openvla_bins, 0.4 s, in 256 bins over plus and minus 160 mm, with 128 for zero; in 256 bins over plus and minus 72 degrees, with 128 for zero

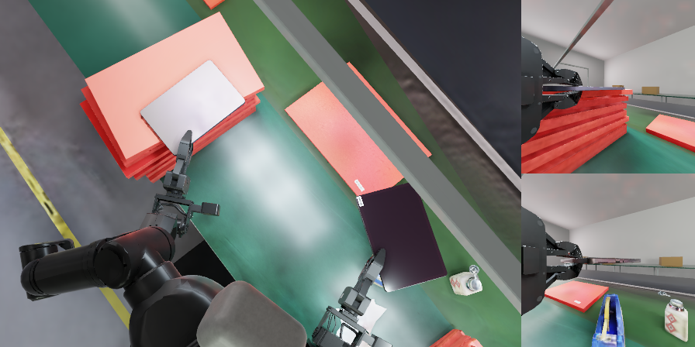R 305 203 1132, 53 -82 21, -2 23 97, 10. L -197 -107 1232, 21 -96 20, 0 20 98, 10. Camera 1395, 0 -20 -98

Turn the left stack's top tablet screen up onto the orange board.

128 128 128 128 128 128 0 128 120 98 128 128 128 0
